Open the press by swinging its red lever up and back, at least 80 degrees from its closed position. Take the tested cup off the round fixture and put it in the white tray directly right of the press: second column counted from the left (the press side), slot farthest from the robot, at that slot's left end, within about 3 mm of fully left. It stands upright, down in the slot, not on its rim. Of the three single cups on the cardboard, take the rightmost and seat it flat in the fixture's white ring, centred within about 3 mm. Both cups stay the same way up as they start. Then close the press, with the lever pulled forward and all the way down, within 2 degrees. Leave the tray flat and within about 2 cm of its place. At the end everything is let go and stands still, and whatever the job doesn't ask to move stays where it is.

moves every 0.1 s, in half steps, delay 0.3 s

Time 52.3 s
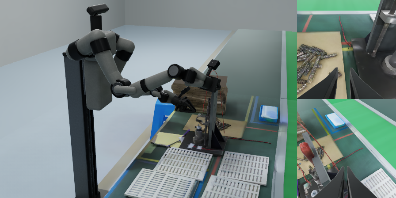C520 R588629651567541562568499426004e470631645 L567688710583536458455500410017e444665755

R496514539
R475512521
R464510512
R451512517
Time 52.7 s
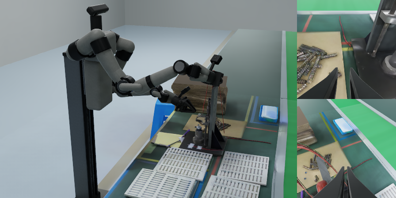C520 R590630664566541563569500428004e472632650 L567688710583536459456500410017e444665755

R444518521
R437534526
R431546528
R437564526
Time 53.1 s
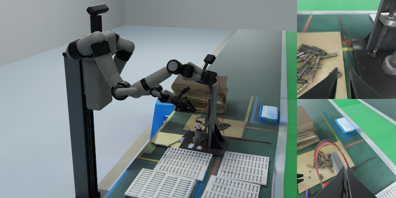C520 R581630667567540562568498427004e466639650 L567688710583536458456500410017e444665755

R446576521
R461574515
R472568512
R485552505
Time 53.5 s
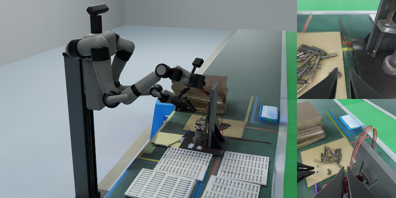C520 R569638671567540562568499427004e455648651 L567688710583536458455500410017e444665755

R492540503
R496530501
R498528501
R500522500
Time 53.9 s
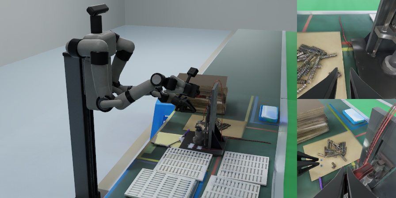C520 R565648673567540563569499427004e449653653 L567688710583536458455500410017e444665755

R500516500
R500514500
R500514500
R500514500
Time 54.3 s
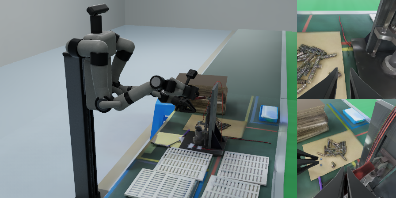C520 R565650673567540563569499427004e447654654 L567688710583536458455500410017e444665755

R500514500
R500514500
R500512500
R500512500
R500512500
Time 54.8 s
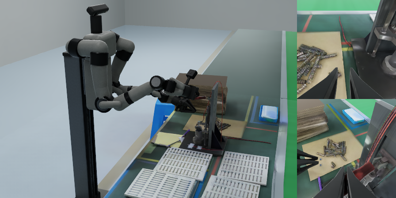C520 R565650673567540562568498427004e447654654 L567688710583536458455500411017e444665755

R499512498
R499512498
R499512498
R499512498
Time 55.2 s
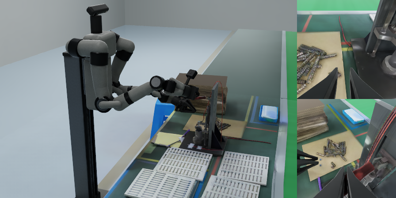C520 R565650673567539563569498427004e447654653 L567688710583536458455500411017e444665755

R499512498
R499510498
R499498496
R498484494
R483476481501500502526
R470470468500500500526
R460472457499500498513
R454476459
R466484469
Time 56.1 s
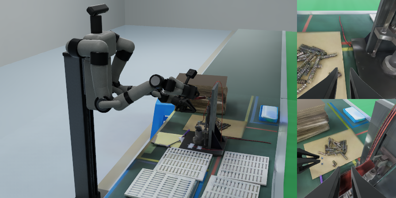C520 R562648670567541562568500427028e446654652 L567688710583536458456500410017e444665755

R479488482
R490486495
R495484498
R498484501
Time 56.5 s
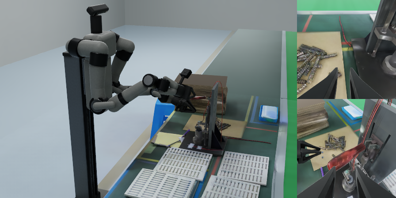C520 R556647664566542562568500427029e442655649 L567688710583536458455500410017e444665755

R498484501
R498486501
R497486499
R499490498
R500494500
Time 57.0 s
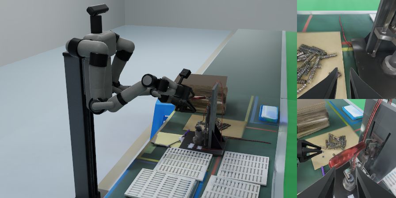C520 R555646664566541562568500427029e441655649 L567688710583536458455500410017e444665755

hold
hold
hold
hold
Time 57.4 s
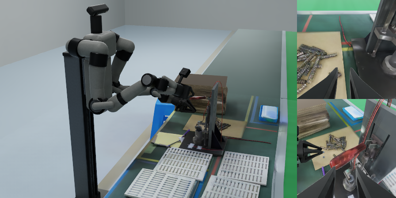C520 R555645663567541562568500427029e441655649 L567688710583536458455500410017e444665755

hold
hold
hold
hold
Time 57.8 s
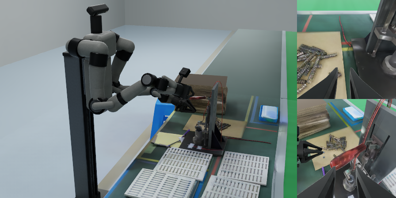C520 R555645663567541562569499427029e441655649 L567688710583536458455500410017e444665755

hold
hold
hold
hold
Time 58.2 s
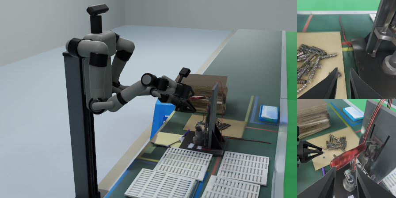C520 R555645663567541562569499427029e441655649 L567688710583536458455500410017e444665755

hold
hold
hold
hold
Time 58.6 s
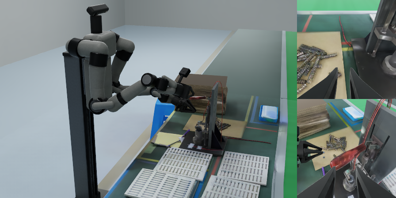C520 R555645663567541562569499427029e441655649 L567688710583536458455500410017e444665755

done
